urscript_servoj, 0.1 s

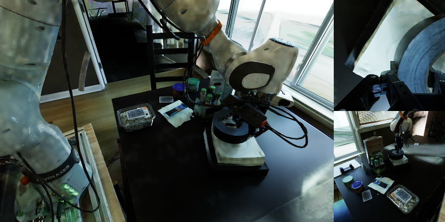R joints -3 34 -15 -104 12 136 -25, 616 -191 144, -1 1 -100, -1 100 1, 43. Camera 152 -407 626, 38 66 -65, 86 -51 -1
servoj([-0.0570, 0.5969, -0.2667, -1.8238, 0.2090, 2.3760, -0.4302])
rq_move(132)

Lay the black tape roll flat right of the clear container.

servoj([-0.0581, 0.6005, -0.2659, -1.8214, 0.2103, 2.3829, -0.4319])
rq_move(247)
